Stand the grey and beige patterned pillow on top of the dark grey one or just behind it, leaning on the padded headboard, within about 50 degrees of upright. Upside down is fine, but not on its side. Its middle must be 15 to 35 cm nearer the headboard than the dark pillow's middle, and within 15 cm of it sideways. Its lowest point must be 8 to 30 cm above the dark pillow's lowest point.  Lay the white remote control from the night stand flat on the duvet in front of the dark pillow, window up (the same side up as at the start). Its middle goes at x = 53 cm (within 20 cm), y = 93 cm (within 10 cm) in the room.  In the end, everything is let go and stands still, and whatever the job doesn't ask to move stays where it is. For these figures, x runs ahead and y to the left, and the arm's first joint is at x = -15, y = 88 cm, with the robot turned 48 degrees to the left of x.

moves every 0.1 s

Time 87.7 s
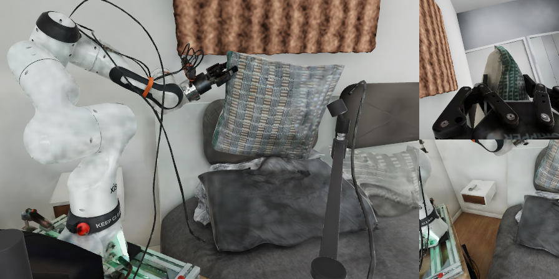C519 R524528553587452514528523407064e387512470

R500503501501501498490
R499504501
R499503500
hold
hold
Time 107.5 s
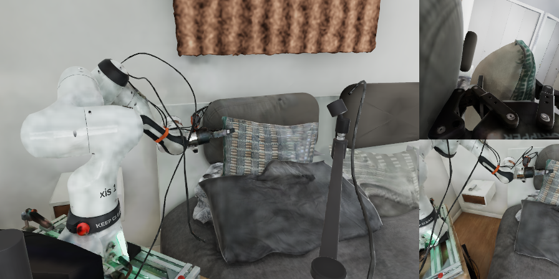C519 R529604583597485519515474405078e410543492

R520477513500500505490
R519476515500500504490
R519476517500499505490
R500500500500500500490
R500500500500500500490
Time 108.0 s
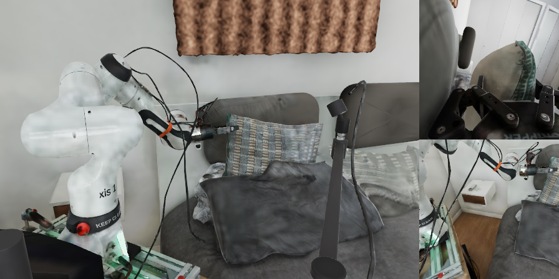C519 R532602583598490518515474405078e413539492

R497503501
hold
R498502500
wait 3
R503497500
R506494500501500502490
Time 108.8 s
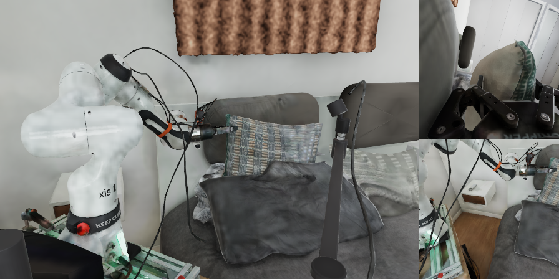C519 R532602583598490518515475404078e413538492

R510489500501500503490
R513486500501500504490
R515483500502499505490
R517481500502499505490
R519480501502499506490
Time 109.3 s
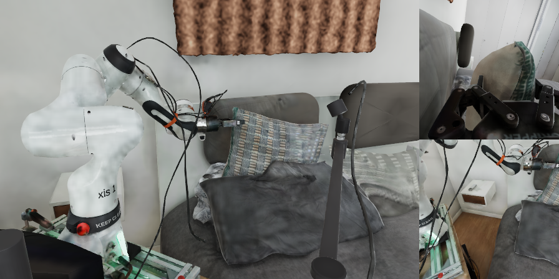C519 R540594583599498517516479404078e418531491

R519481502501500506490
R519481503501500506490
R519481503501500506490
R520482503501500506490
R520483504502501506490
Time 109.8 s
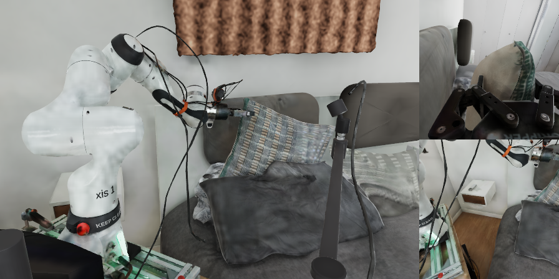C519 R549585584598508516518483403078e425524489

R520483504502501506490
R520483505501500507490
R520483505501500508490
R521482505501500508490
R521483505501500508490
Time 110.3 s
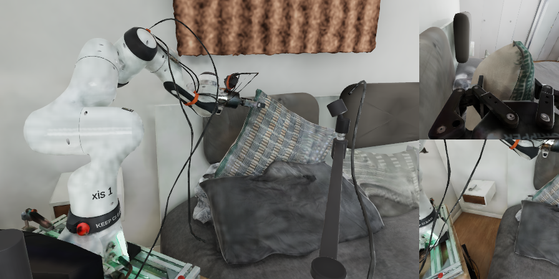C519 R561576585597522515518488402077e437518487

R520484504501500508490
R520483502501501508490
R520483502501500508490
R518483501501500509490
R517482501501500509490
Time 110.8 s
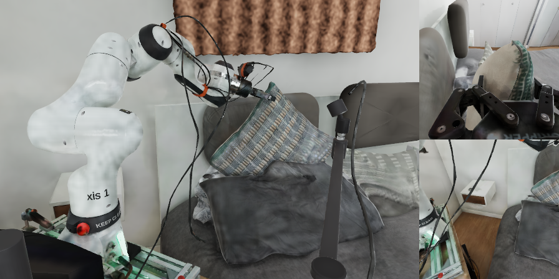C519 R571569584593535513517492402077e448515483

R515481500501500509490
R514482500501500509490
R511482499501499508490
R509481498501499506490
R505480497502499504490
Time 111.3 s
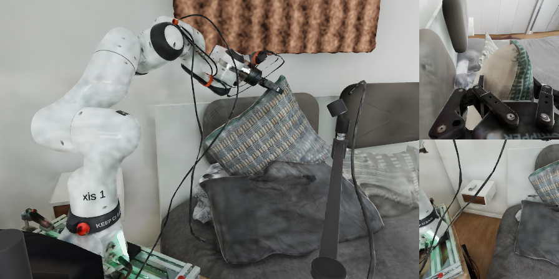C519 R578561582586549513518496402076e457512478

R503478497501500504490
R502473497501500503490
R502470497501499503490
R501470499502499502490
R502471498
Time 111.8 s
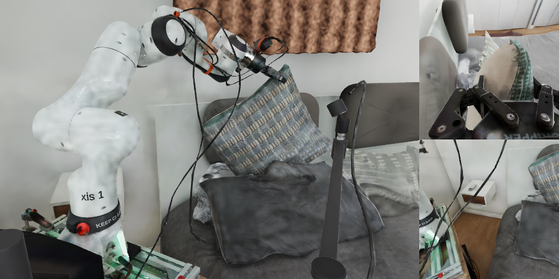C519 R579548580583554514517498402076e459507474

R501474500501499501490
R500476501
R500481501
R500484502
R500490503
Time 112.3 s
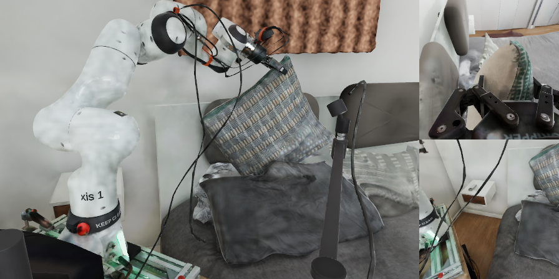C519 R579540579583555514518499402076e459505472

R501493502
R501496501
R500496502
R500495503
R500495503
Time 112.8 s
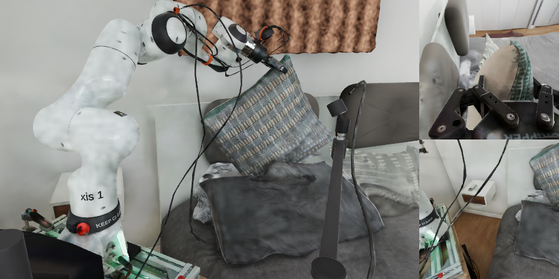C519 R579539580583554515518499402076e459505472

R501497501
hold
hold
hold
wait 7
R499495500
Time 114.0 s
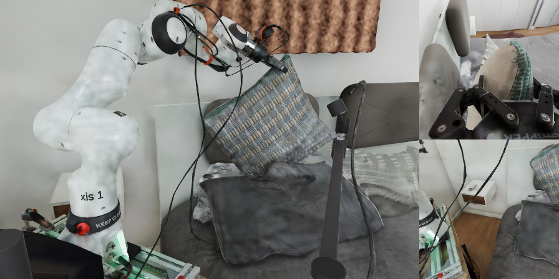C519 R579539580583554515518499402076e459505472

R497491501
R495485501500500499490
R494483501
R493476501500500498490
R492471501500501498490
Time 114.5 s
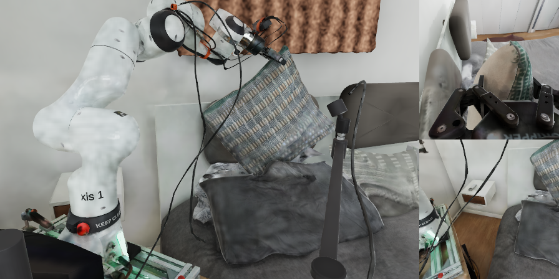C519 R577529581584552516518500402076e458503471

R490464500501501497490
R489461499
R491458498501500497490
R492459497
R493465499500500498490
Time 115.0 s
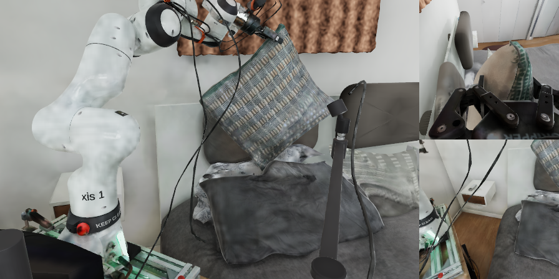C519 R572507580587547516518501402076e455500469

R494470499499501498490
R495473496
R497473492500501499490
R500472485500501499490
R501471481500502499490
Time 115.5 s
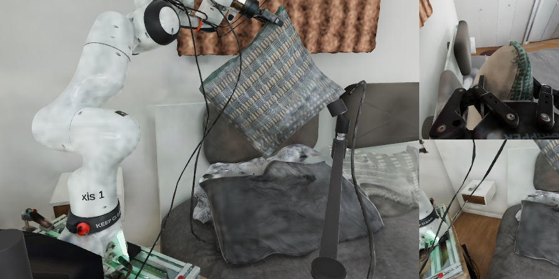C519 R571493576588545515516501401076e455499468

R502478480500502499490
R502484481500502499490
R504494483
R505499484500502499490
R508503482500502499490
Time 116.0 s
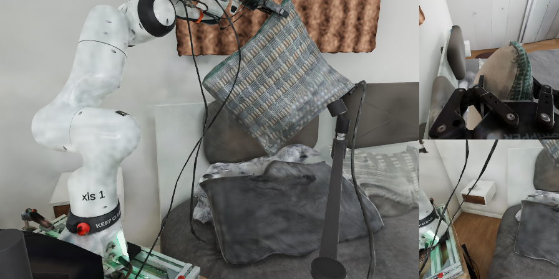C519 R574485565589544510511501401076e453492462

R510504478500503499490
R513506473500503499490
R515507471499504499490
R510507482
R510507482500502500490
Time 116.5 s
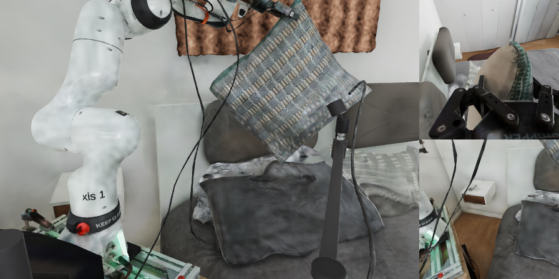C519 R581488552590543505505500400076e452488457

R513508478501503500490
R517510471500504499490
R517511474500503499490
R515512476500503500490
R517512474500504500490
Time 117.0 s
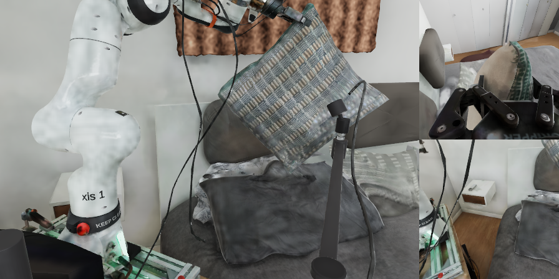C519 R590494538590543498497501400076e453486453

R519511473500504499490
R519513475500504499490
R518514475500503500490
R519513476500503500490
R519514476500504500490
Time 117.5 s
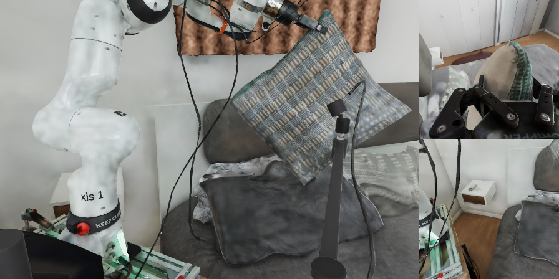C519 R601500524590542491490501401076e456486451

R520514477500504500490
R521515479500504499490
R522515479500504499490
R521516479500504500490e513506500
R521516480500504500490e513506500
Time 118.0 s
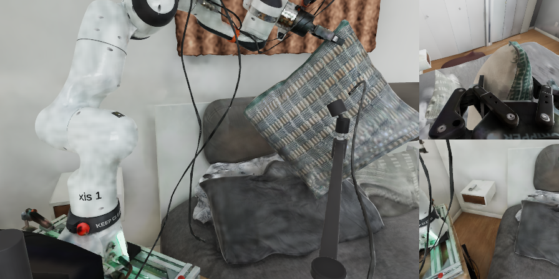C519 R612509512589542483481501402076e460488452

R522515479500504500490
R522517480500504500490
R521519483501504500490
R521518482500504500490
R521519481500504500490
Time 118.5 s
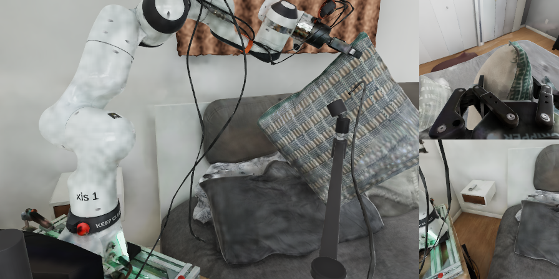C519 R622518503588542477474500403076e466492453

R521520482500504499490
R520521483500503499490
R520522484500503500490
R519523484501503500490
R518523485
